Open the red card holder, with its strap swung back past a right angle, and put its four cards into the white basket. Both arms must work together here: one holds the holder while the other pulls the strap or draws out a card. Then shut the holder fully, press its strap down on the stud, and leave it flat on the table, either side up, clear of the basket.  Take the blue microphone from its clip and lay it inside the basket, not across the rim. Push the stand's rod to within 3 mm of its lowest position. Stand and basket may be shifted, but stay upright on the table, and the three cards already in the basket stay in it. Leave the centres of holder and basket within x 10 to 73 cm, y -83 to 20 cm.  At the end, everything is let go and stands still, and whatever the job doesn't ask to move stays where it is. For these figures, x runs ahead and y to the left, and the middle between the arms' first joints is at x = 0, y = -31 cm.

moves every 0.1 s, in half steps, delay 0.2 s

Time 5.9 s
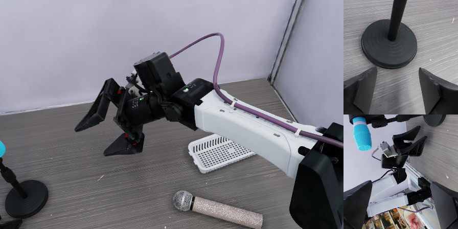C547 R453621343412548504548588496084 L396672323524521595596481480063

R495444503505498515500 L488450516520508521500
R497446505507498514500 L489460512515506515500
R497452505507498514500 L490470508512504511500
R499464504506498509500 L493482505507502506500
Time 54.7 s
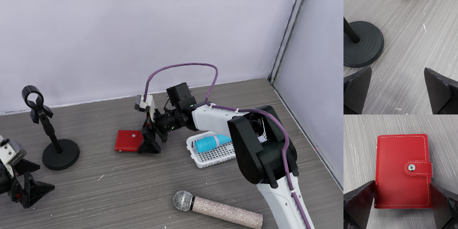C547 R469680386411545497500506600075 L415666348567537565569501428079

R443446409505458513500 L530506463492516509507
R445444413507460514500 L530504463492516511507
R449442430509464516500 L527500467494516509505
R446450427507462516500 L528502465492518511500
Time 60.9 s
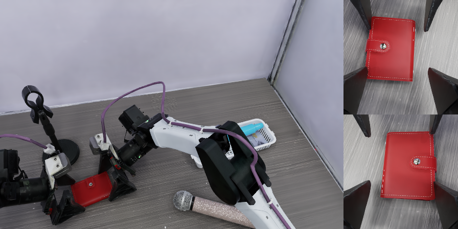C547 R451680347423543453452510587087 L437675339576550542550496414090

R502420529516552520495 L497518532503496505500
R498432528514556519492 L494522529503496505500
R491440523515558517492 L494526527505496505500
R487442516515560517495 L494526527505496505500
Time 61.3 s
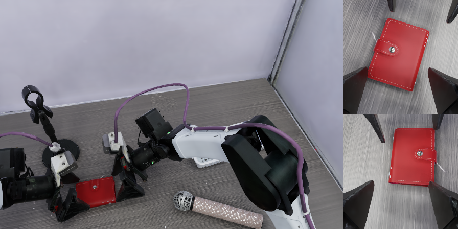C547 R458674344415544471473510596079 L439676341575550542551496414090

R476440509517558518492 L495528525505496505500
R472440508517552518492 L496530520
R472442517516546520492 L497530516
R474444527514534519492 L498526512
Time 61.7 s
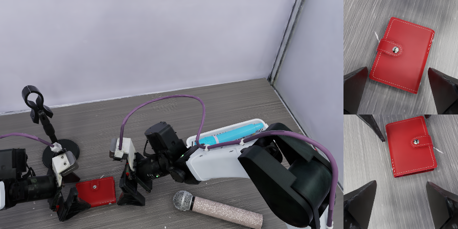C547 R461673341412547495499508600069 L439677343575550543551498414090

R478450526513532517492 L496524509
R480450518513530517492 L496522509
R482452507513530517492 L496522509
R481450502513530517492 L496522509
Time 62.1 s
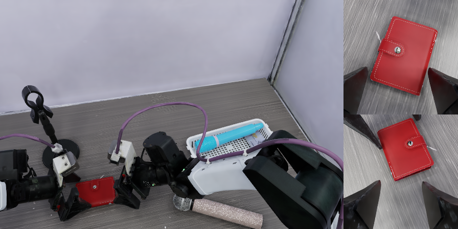C547 R461673341412547512516505599058 L439678343575550544552498414090

R479446512513524517492 L496522509
R479446520513518517493 L496518507
R479448524512510519495 L496512509
R479452520513506517500 L496500509
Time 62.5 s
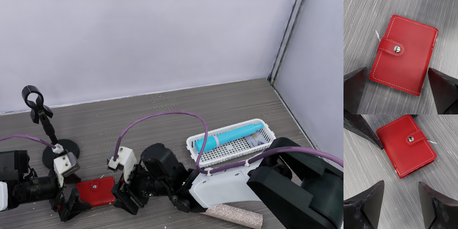C547 R461673338415547522527504596048 L439680343574551544552497415090

R480452516511502517500 L496496507
R481454514511502517500 L499496506
R481456512509500516500 L499498504
R483464511507500514500 L500498502
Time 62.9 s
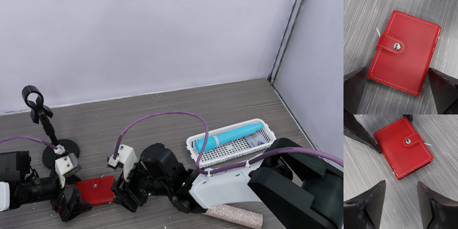C547 R461671340415546525530503595045 L439681344573551544553498415090

R489476506506500509500
R493488503
R496496501
hold
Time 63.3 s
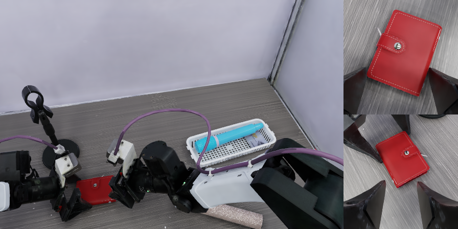C547 R459667341412539527530501595045 L438681344573552545553499415090

hold
hold
L500498500500502498495
L500498500500502498495
L500498500500502498492
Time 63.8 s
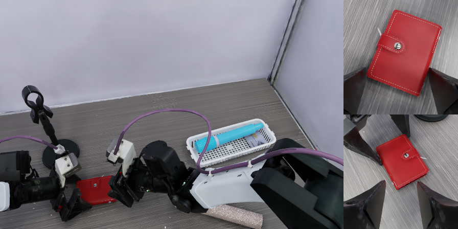C547 R458666341412538528530501595045 L438681344573552545553499415090

L502498500500502498492
L502498500500502498492
L502498500500502498495
L502498500500500498495
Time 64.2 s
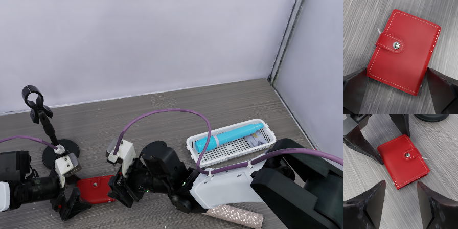C547 R458666341412538527530501595045 L438681344573551545553499415085

L502498500500502498506
hold
hold
hold
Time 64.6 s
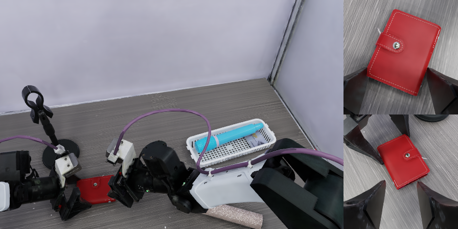C547 R458666341412538528530501595045 L438681344573551545552499415085

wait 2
L500496498498490500500
L498494498498480500500
L495492497498468500500
L491490496500460502500
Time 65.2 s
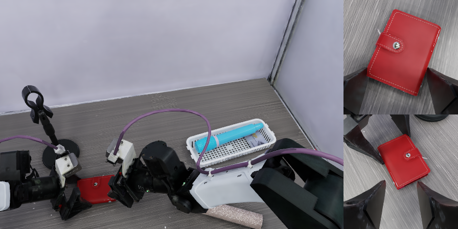C547 R458666341412539527530501595045 L439681345574551545553499415085

L487490493497452504500
L486488497498446502500
L484488501500442502500
L479488504500440502500
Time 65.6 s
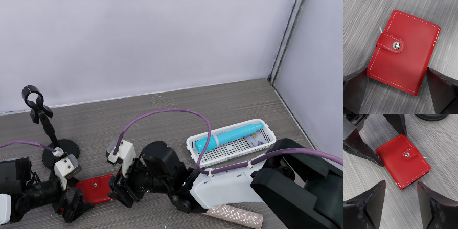C547 R459666341412539527530501595045 L439681343567550554563498422085

L478488506502438502500
L474490505502438502500
L474492505504440503500
L473492504504440503500
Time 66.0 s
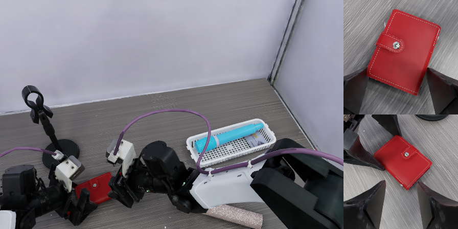C547 R459666341412539527530501595045 L440681342555552566577498437085

L471496502502444502500
L469498500502444500500
L471498500502456500500
L472498498502466500500
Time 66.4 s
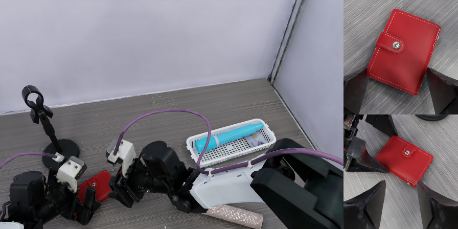C547 R459666341412539527530501595045 L440681342541552575588498452085

L472498498502474502500
L472498496502478502500
L475498495502480502500
L475498495501480504500
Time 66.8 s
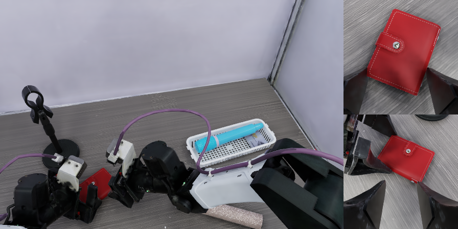C547 R459666341412539527530501595045 L440681343536551578591498460085

L477498495501484504500
L480498498501486504500
L485498501502492502500
L493498503
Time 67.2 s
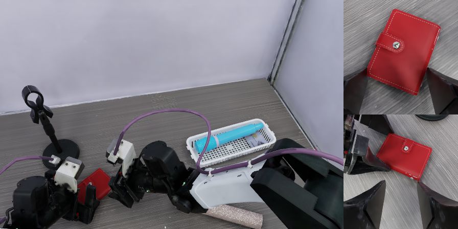C547 R459666341412539527530501595045 L438681342531551580594498465085

L497498504
hold
L497498504
L497498504
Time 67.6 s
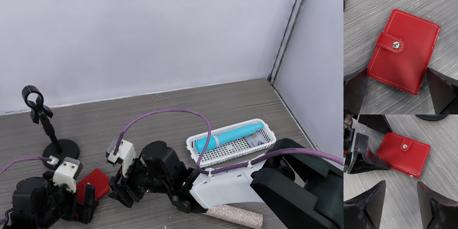C547 R458666341412539527530501595045 L437681342529552581594498467085

L497498504
hold
hold
L500498502502500502509
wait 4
L500498500500500500514
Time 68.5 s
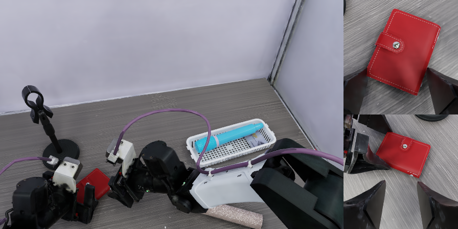C547 R458666341412539527530501595045 L437681342528552581595499468085

L500498500500500500506
L497490485500502500505
L496480471
L493472456499504496500
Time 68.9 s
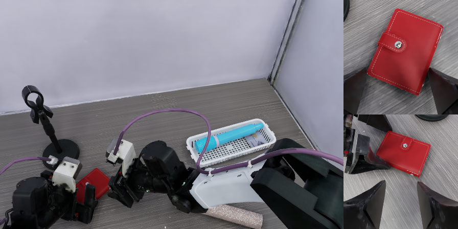C547 R458666341412539527530501595045 L436681342526552581595501469090

L492470449497502493500
L485478456487496483489
R498500502 L483486462477490475489
R491502502500506500500 L483492476465482460473
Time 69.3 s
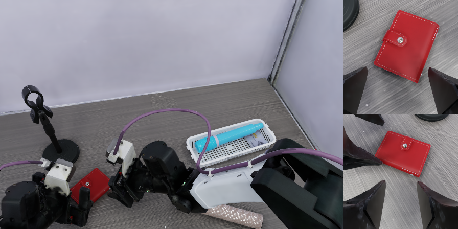C547 R458666341412539527530501595045 L434675338525548584595503470089

R485504505500510500500 L487490485458476446480
R478510506500516500500 L492480500458470438468
R474514507500520502500 L493476503457466434481
R473514513499524504500 L502484498455466431475
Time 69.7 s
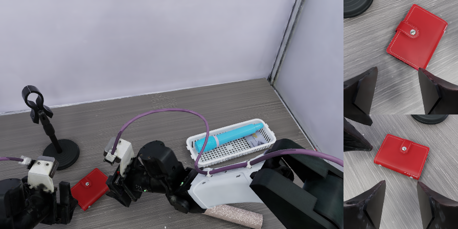C547 R457666341412538529532500595045 L428672336520554581598489483058

R472510517501526506500 L507492497454466429487
R469502520503528507495 L515502497454464427483
R469498522502530509495 L521514496452464427492
R469498522504530509495 L526516495452462427487
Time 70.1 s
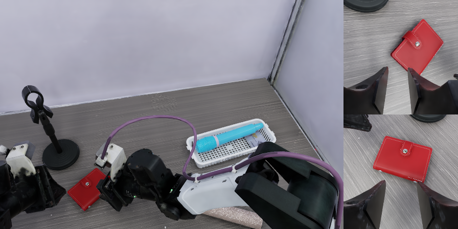C547 R453669341416539537540500592044 L424667339519560577593464505030

R471500523502530509500 L527512499452462425492
R473504523502530509500 L523508505454460425488
R473504523502530509500 L523506507456460426493
R473502521502530509500 L523506505456458427487
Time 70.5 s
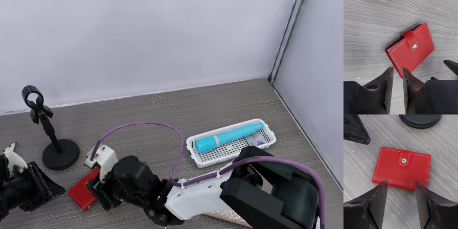C547 R447670343420537547550499587039 L425669340523568569576443531015

R473502521502530509500 L525504505456458427492
R484500517503524507500 L522498503465470442500
R495498515503518507500 L520496500476482456500
R505500513501512504500 L517494495486492470500
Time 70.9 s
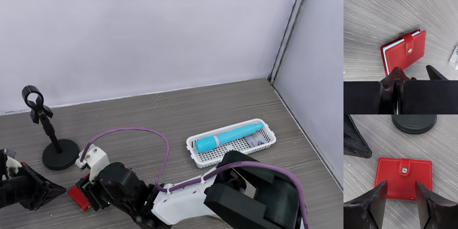C547 R442671344425535556559499581039 L425671342528573563551433554000

R506498511501508504500 L517492497490498478500
R502500509499506504500 L515494497492500480500
R503500507499506504500 L513494497492502482500
R503500507 L511496498493502484500
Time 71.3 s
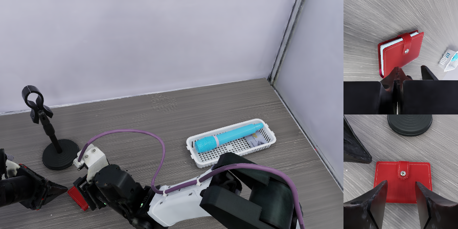C547 R442671345427534559563499578039 L426671342530573561542432561000

R501500504 L509498498496502489500
L507500495497502493500
L505500497
hold
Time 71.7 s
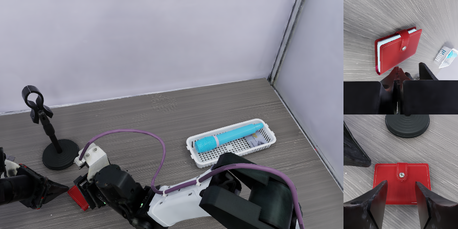C547 R442670346428533561565500576039 L427670342535573559537432563000

hold
hold
hold
R492508507 L502520511502502502500
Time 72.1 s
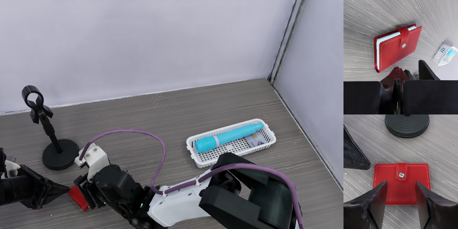C547 R442670346428533561565500576039 L428670342537573558536431563000

R485514515 L508538518502504502500
R475520521500498500495 L507546518
R472518525500498500495 L507540518505504503500
R474514527502498500495 L503524515509502504500
R476510528 L504518511509502504500
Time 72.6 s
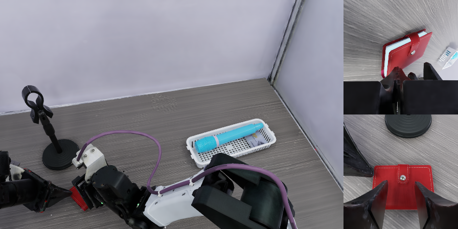C547 R439673347428533561565500576036 L428677342537575555536434566000

R479510522 L503524496501502504500
R484514517 L503532484495500505500
R490514510 L503538474489500506500
R494514507 L505542468486500507500
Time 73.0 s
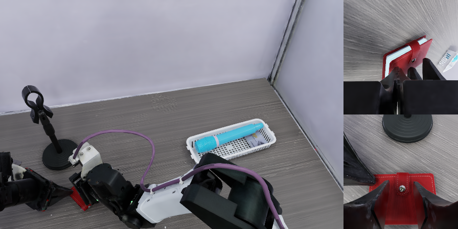C547 R436676351429533562566500575033 L427679344537573557536432564000

R496510507 L502538470486500507500
R497510505 L502538470486500507500
R501520504499496496500 L502536470489500506500
R504528503498496491500 L504536470489500506500
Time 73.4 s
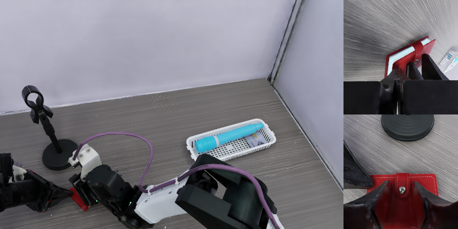C547 R435678351429533562566500575033 L427680344537574556536433565000

R506530501496496491500 L504536470489500506500
R510536500494496489500 L504536470487500505500
R513540499495494487500 L504536470487500505500
R515546497493494484500 L504534470487500505500
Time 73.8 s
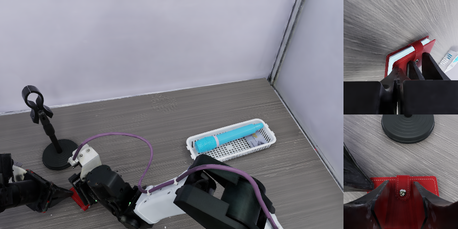C547 R434678352428531562566501575033 L427680344537574556536433564000

R517550497492494482500 L504536470487500505500
R517554495492496482500 L504534470487500505500
R519560496490496480500 L504536470487500505500
R520558494492496480500 L504536470487500505500
R522558494492496480500 L504534470487500505500
R522560494490496480500 L504534470487500505500
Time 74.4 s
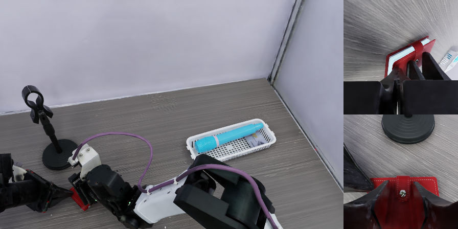C547 R434678352428531562566501575033 L427680344537574557536433564000

R522558494490496480500 L504536470487500505500
R522558494492496480500 L504534472487500505500
R522558494492496480487 L504536470487500505500
R522558494492496480487 L504536470487500505500
R520558492490496480490 L504536470487500505500
R519558488490494480500 L504536470487500505500
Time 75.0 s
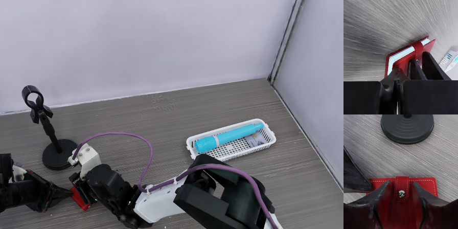C547 R434678352428531562566500575026 L427680344537574557536433564000

R519558488490496481500 L504536470487500505500
R519558488490496481500 L504536470487500505500
R519556488492496482488 L504536470487500505500
R519556488492496482489 L504536470487500505500
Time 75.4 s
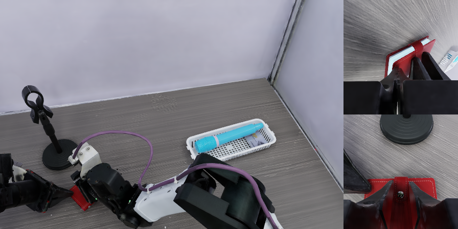C547 R434678353428532562566500575021 L427680344537574557536433564000

R521558488492496482490 L504536470487500505500
R521558488490496481491 L504536470487500505500
R521558488490496481491 L504534470487500505500
R521558488490496481490 L504534472487500505500
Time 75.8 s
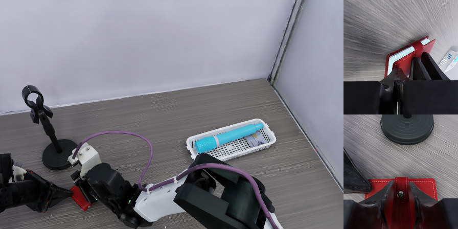C547 R434678353428532562565500576019 L427680344537574557536432564000

R521558488490496481490 L504536470487500505500
R521558488490496481490 L504536470487500505500
R521558488492496482490 L504536470487500505500
R521558488492496482490 L504536470487500505500
R521558488490496481490 L504536470487500505500
R521558488490496481490 L504536470487500505500
R521558488490496481490 L504536470487500505500
R521558488492496482490 L504536470487500505500
R521556488492496482490 L504536470487500505500
R521558488490496481490 L504536470487500505500
R521558488490496481490 L504536470487500505500
R521558488490496481490 L504536470487500505500
R512542492481496474490 L504536470487500505500
R505526497473498464490 L504536470487500505500
R500516502466498456490 L504536470487500505500
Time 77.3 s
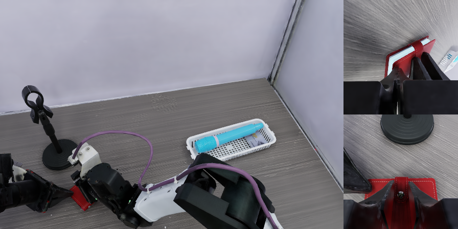C547 R434678353428532562565500576019 L427680344537574557536432564000

R498508500462498455490 L505536468487500505500
R498506498463500460490 L505536466485500505500
R499506496465500464490 L505538466485500505500
R499506496466502468490 L505538466485500505500
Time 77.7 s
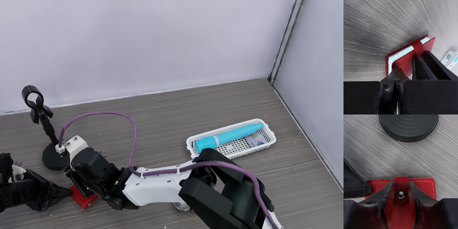C547 R433678354435552555564498577019 L427679344537573557536432564000

R499506496468502469490 L505538466485500505500
R501508494471502473490 L505538466485500505500
R501508494474502478490 L505536468485500505500
R504506493482504488490 L505534468485500505500
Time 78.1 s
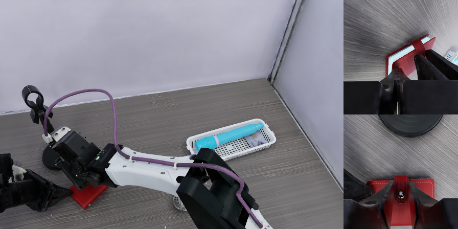C547 R432678355447571546563497578019 L427679344537573558536432564000

R503504495487504493490 L504534470485500505500
R503500495492504498514 L504534470485500505500
R503496496494504499500 L504534470485500505500
R503492496494504501513 L504534470485500505500
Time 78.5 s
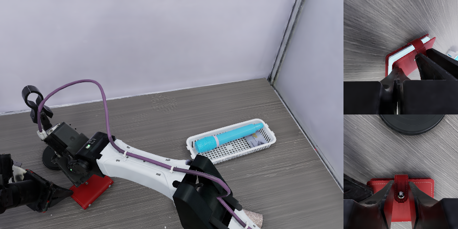C547 R431678355452578541563497578020 L427680344537573558536432563000

R500478498 L504534470485500505500
R508462489504498509500 L505534468485500505500
R518448481509494516500 L505534468485500505500
R526442475512490519500 L505534468485500505500
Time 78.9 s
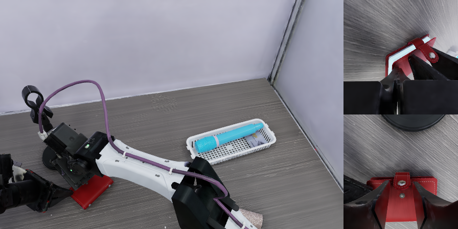C547 R432680354454580539563499578032 L427680344537573558536432563000

R526438473512490519500 L504534470485500505500
R510434482514490521500 L504534470485500505500
R496432491514492521500 L504534470485500505500
R494436491512492519491 L504534470485500505500
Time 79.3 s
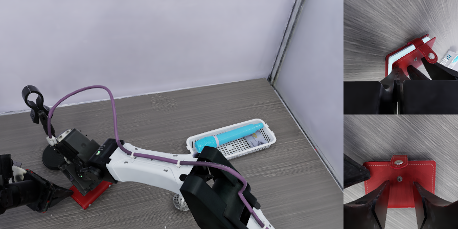C547 R438680351451578540562499578032 L427680344536573558536431563000

R494440491513494517491 L504534470485500505500
R499442487513494517493 L504534470485500505500
R501444486511494517500 L504534470483500505500
R505446485509494514500 L504534470483500505500
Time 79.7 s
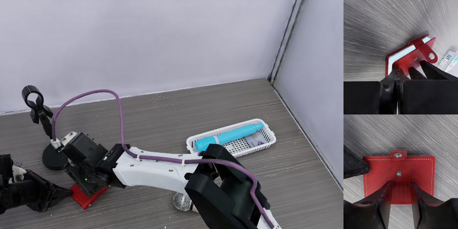C547 R439679350448575541561499579025 L427680344536573558536431563000

R503448486509496514500 L504532470485500505500
R500448488508496512500 L504532470485500505500
R498448489508496510500 L504532470485500505500
R496448489506496509500 L504532470485500505500
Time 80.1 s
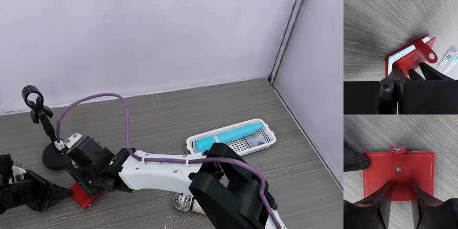C547 R440679349445572542561500579024 L427680344536573558536431563000

R496450489507496508500 L504532470485500505500
R496448489507496508500 L504532470485500505500
R494450491507496508500 L504534470485500505500
R493452496504496509500 L504534470485500505500
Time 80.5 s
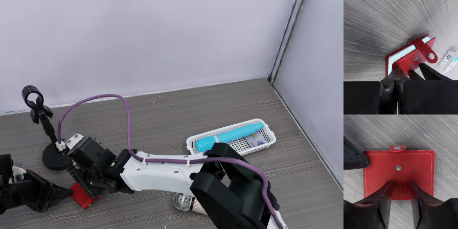C547 R441679348445572542561500580024 L427680344536573558536431563000

R492462500505498507500 L504534470485500505500
R497482505 L504532470485500505500
R499502504 L504534470483500505500
R501510504 L504534470483500505500
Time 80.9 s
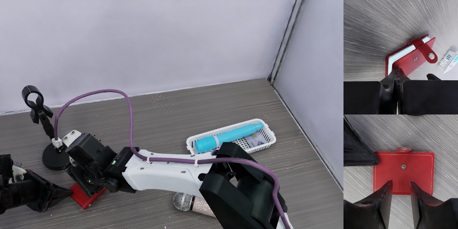C547 R440672347441569543559500581024 L427680344536573558536431563000

R501510504 L504534470485500505500
R501512504 L504532470485500505500
R500510502 L504534470485500505500
R500510502 L504532470485500505500
R500512500 L504532470485500505500
R502512502 L504534470485500505500
